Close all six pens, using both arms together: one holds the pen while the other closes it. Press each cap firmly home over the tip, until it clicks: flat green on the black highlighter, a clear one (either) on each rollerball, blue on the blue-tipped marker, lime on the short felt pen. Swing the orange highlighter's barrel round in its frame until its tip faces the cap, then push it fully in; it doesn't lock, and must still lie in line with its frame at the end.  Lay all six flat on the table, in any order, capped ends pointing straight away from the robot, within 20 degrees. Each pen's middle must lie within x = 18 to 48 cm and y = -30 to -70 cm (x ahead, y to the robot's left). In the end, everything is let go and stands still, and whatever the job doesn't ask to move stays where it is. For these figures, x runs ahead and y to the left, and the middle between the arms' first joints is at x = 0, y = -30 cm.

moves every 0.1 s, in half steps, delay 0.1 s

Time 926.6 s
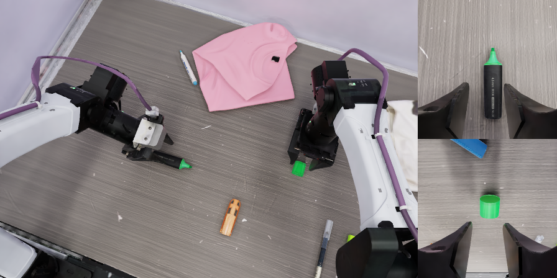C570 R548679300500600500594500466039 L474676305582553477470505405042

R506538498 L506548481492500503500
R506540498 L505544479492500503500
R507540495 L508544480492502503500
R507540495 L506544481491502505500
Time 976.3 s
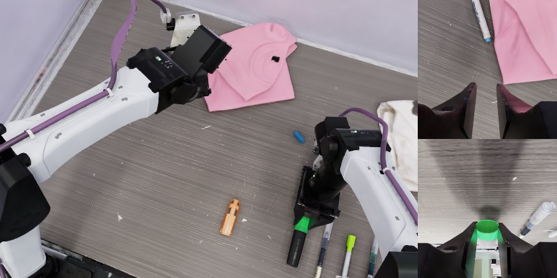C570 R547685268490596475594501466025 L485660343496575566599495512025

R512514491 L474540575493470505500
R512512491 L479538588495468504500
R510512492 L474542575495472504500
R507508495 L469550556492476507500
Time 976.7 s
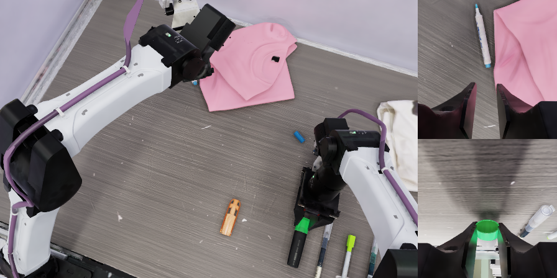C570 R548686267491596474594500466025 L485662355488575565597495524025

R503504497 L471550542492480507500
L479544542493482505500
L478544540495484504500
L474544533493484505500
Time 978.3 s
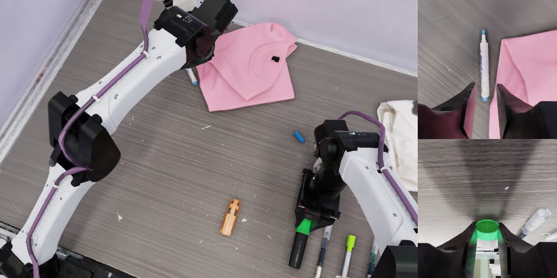C570 R549687267492596473594498467025 L482670366476576561592498539025

L488518509
L497506503
L506500500
L510500498
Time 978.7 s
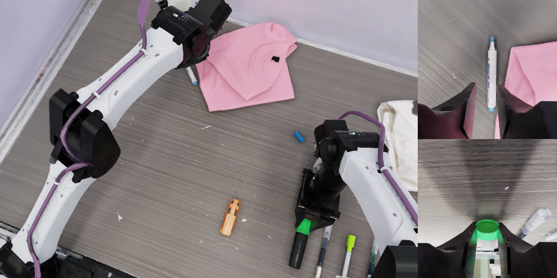C570 R549687267492596473594498467025 L479673367474576559591500541025

L508500499
L508500497
L508500499
L506500500
L504500501
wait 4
R500498500500500500514
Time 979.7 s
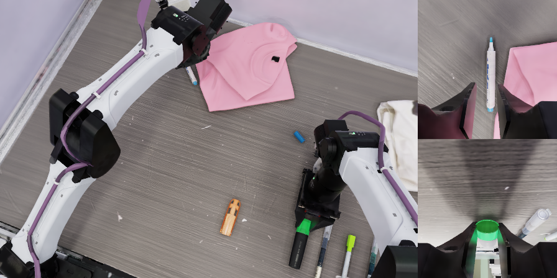C570 R549687267492596473594498467025 L479673368474576559591499541025

R500496500500500500506
R501490502500500500523
R501486502500500500515
R501476502500500500513
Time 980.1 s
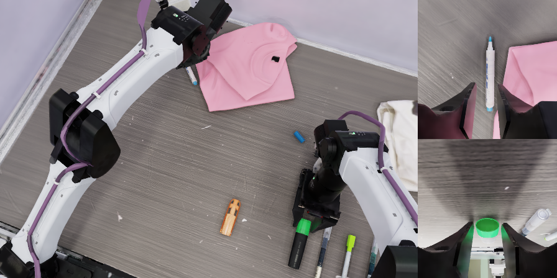C570 R549687267492596473594498467041 L479673368475577559591499541025

R501466504
R503450508
R502434512
R503412533514490503500
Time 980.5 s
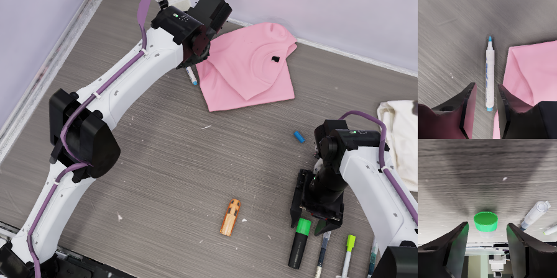C570 R549685266492595471594498467048 L479673368475577559591499541025

R502396548520482508500
R502404565527470511500
R502420570530462513500
R499446568528458513481
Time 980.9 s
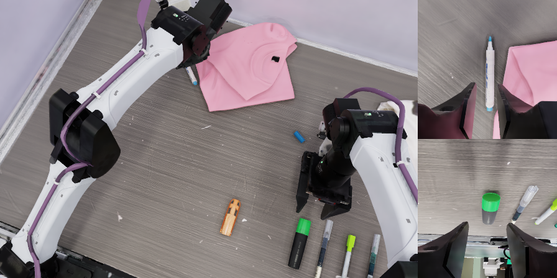C570 R549673274492598480597503474048 L479673368475577559591499541025

R498462571527456511481
R497480575527454511486
R498494577527454509500
R495500580527452509500
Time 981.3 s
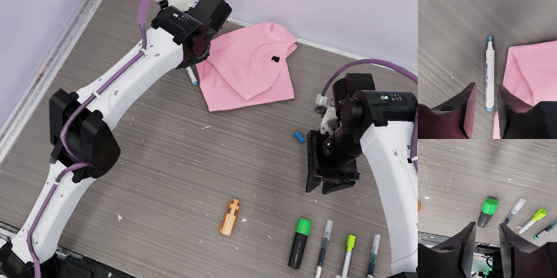C570 R551666285490599493599509493030 L479673368475577559591499541025

R493500587531452508500
R491500593534450507500
R489502593536450506500
R486504597537450504500
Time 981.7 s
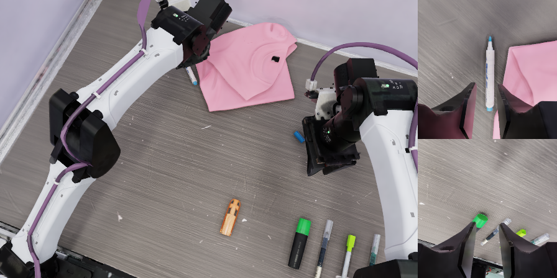C570 R552666294488599502598511515030 L479673368475577559591499541025

R484506602537450504500
R484510602539450503500
R484514597537454502500
R484512580532462501500
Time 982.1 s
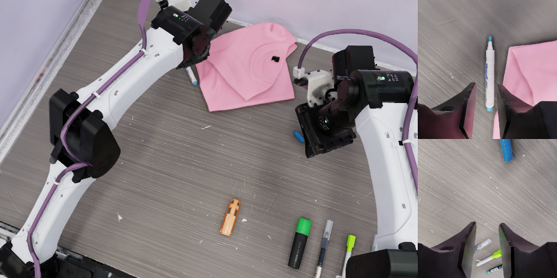C570 R552667305486598513593508536030 L479673368475577559591499541025

R483514572529468502500
R483516564526474501500
R481520558522478503500
R482524551518482502500
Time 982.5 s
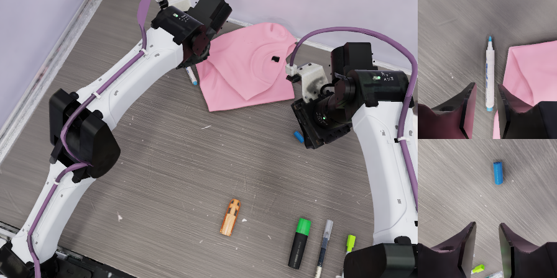C570 R552668311485597520587504549030 L479673368475577559591499541025

R481530543514484503500
R481532537511486502500
R481532535511486502500
R481530535512488504500
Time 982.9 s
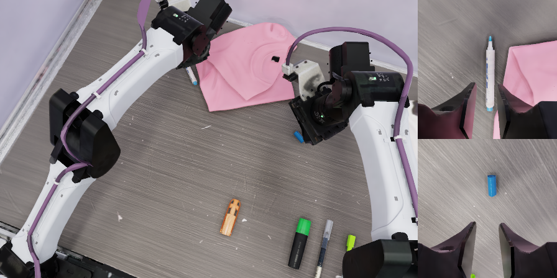C570 R552671315484596524585501553030 L479673368475577559591499541025

R482526532512488504500
R482520528510490503500
R482514526508492504500
R484510525508494504500
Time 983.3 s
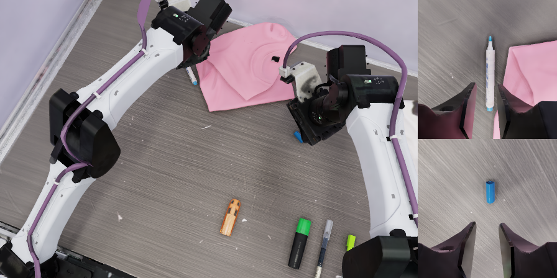C570 R552673316484595525583500556030 L479673368475577559591499541025

R483508523508494504500
R483508523508494504500
R484506521506496504500
R488504515505496502500
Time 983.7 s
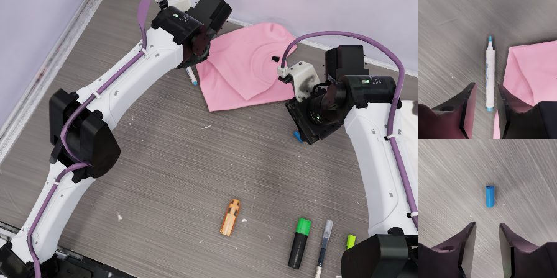C570 R551674317483595526582499557030 L479673368475577559591499541025

R493498511
R499490509
R502488506
R501490504
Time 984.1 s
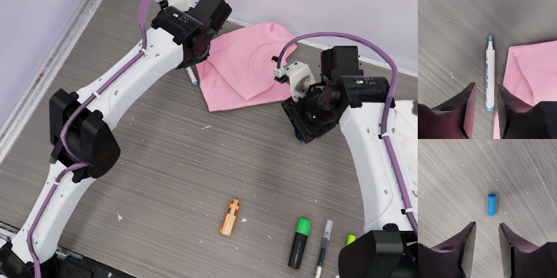C570 R549676318481595527581500558030 L479673368475577559591499541025

R501492502
R502494499
R502496499
R501496497
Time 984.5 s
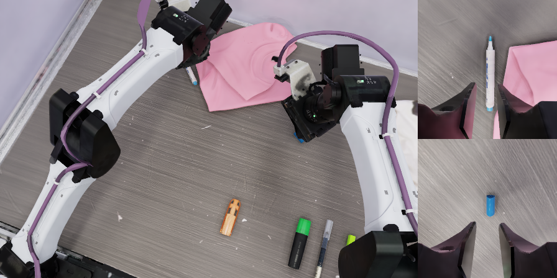C570 R549675319481594527581499558030 L479673368475577559591499541025

R501496497
R501496497
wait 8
R501516504498502501500 L501516508
R503530509499504503500 L500530517
R502534512 L500534519
R502544512 L505542519
R502552510 L502542518
R500560506 L503532520
R501562502494504502500 L500524519
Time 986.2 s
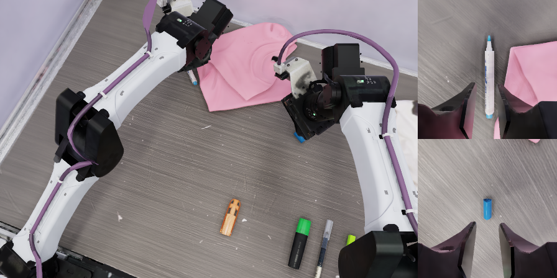C570 R549675321481594530581497558030 L480678368474577558592500540025

R501564497492504501500 L497526516
R500562500492504503500 L496532512
R500564500492504503500 L493534511
R501564497492504501500 L496528512
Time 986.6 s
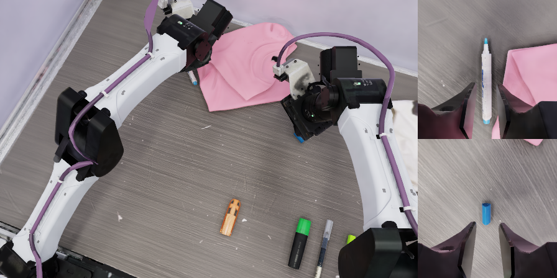C570 R549677322481593531581497558030 L480680369475576559592500540025

R501562496492504501500 L497526514
R500558494492504501500 L496524512
R501554496492504501500 L495526510
R500550494492504501500 L495526508
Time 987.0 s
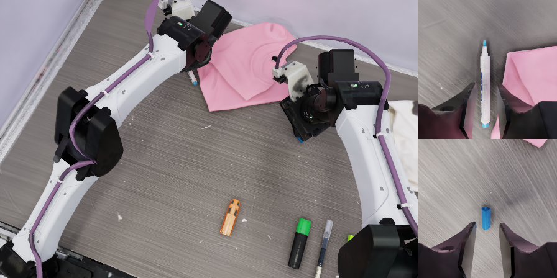C570 R549680322481593531581497558030 L480681370475576560592499540025

R500548494492504501500 L496524508
R500546494492504501500 L496522508
R500548494492504501500 L496522506
R499548492490504502500 L496520506
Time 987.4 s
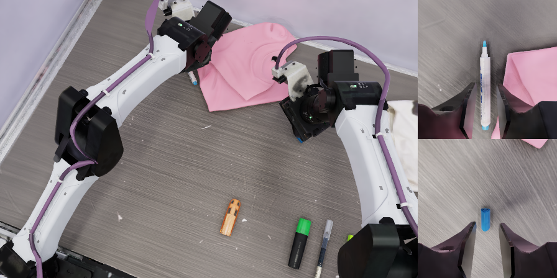C570 R549680322481593531581497558030 L480682370475576560592499540025

R499544492492504501500 L498510505
R500530494494502502500
R501510497
R501496504 L504498499
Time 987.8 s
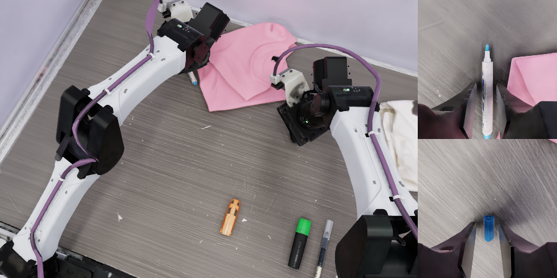C570 R549686321481594527582500557030 L479685371474577559591499541025

R501496504 L502496499
R501496504
R501496504
R501496504
R501496504502500499470 L501498497499500503475
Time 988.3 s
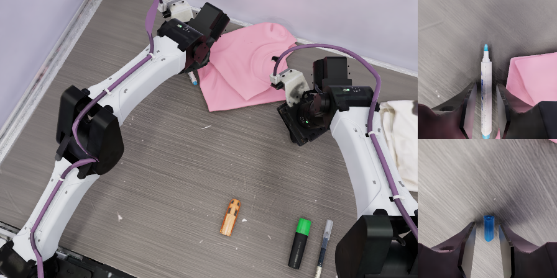C570 R549686321481594527582500557030 L479685371475577559591499540025

R501496504503500501470 L502498499499500503475
R502474499500500500482 L502476495501500502484
R503452497500500500491 L503454490501500502490
R472422493500504513491 L501430455501500497490
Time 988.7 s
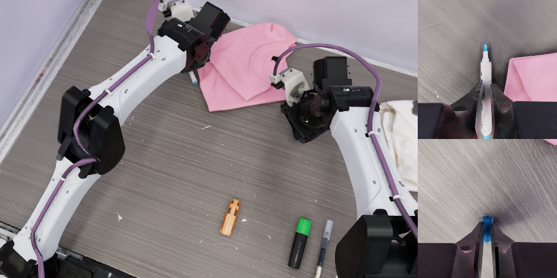C570 R549686321481594527582500557010 L479684371475577559592499540011

R438398493503508526491 L501404425506498494490
R416404490502510535491 L499406403509498490490
R400412487502510540491 L518390408521498482490
R396410489505508538491 L530398425529496475490
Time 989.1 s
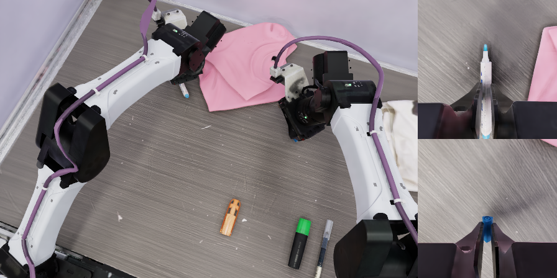C570 R543682320474593525584509553010 L475680358472580554592506539011

R422410496509506531491 L527428456526494478490
R427412497509506531491 L516450456523492481490
R424420496508506533491 L511460449521490482490
R415428494505508537491 L505460426520490484490
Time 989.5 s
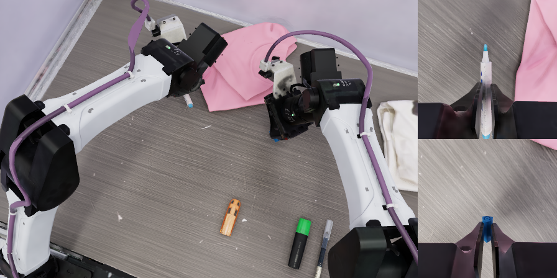C570 R532677318462589526584521549010 L478673348479578559592496539011

R428436494505504530491 L510446445522492484490
R422432496505504532491 L514436450525492480490
R420430497504504535491 L509442448525490480490
R413428493503504537491 L499456428521490482490
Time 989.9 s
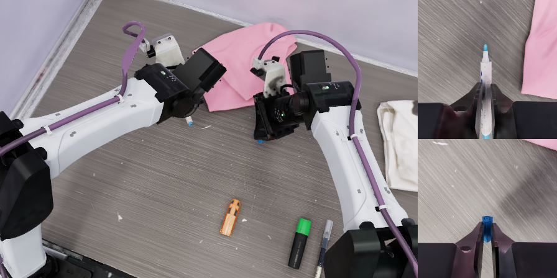C570 R522676317452584524583534545010 L478671336482577561592490539011

R428430496505502530491 L505460443518492485490
R423428494503500531491 L506458445519492482490
R421428494501500533491 L503460444521490482490
R413428493501500538491 L496466425519490482490
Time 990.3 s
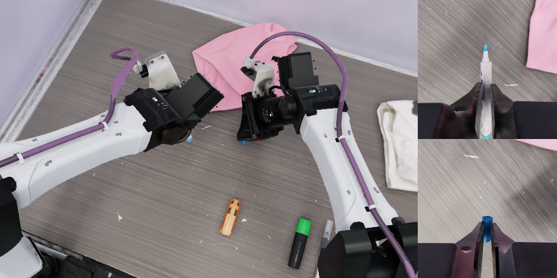C570 R511674316442578522578547540010 L478669324487576564591483539011

R428434494503498531491 L500464442517490483490
R424438491499498532491 L504462446519490481490
R422438490497496533491 L498468441519488481490
R416440490494496536491 L491476422517490483490
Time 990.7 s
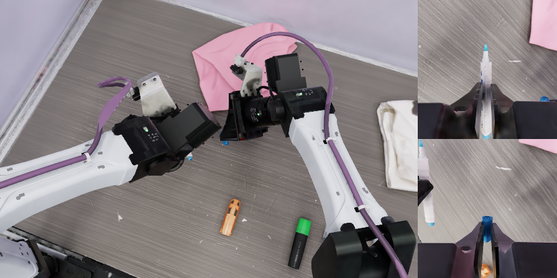C570 R502672315433572520573557538011 L478667314491574567589477538011

R430448489496496529491 L495474438515492484490
R426454489492494531491 L492472443517490481490
R425462487487494530491 L486476439515488482490
R416468486484492533491 L483482423515488482490
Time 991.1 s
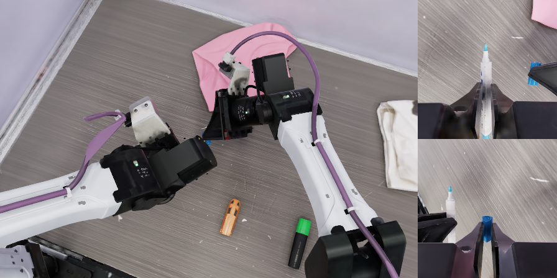C570 R493668313425564517565567535011 L479666302496572569587469537011

R431472491489494527491 L488480438514492486490
R424466489487492530491 L476482440513490483490
R422458490488490532491 L466486446513488483490
R420456491488490532491 L461492440513490483490
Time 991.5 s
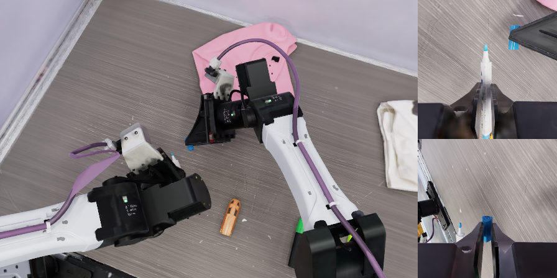C570 R483669310418557509557577528011 L479665291503570571584460536011

R435460491492490526491 L472488457512490485490
R443462484493490522491 L477488485512490491490
R454460485495492521491 L480490503509488497490
R459460487497492520491 L481492507509492501490
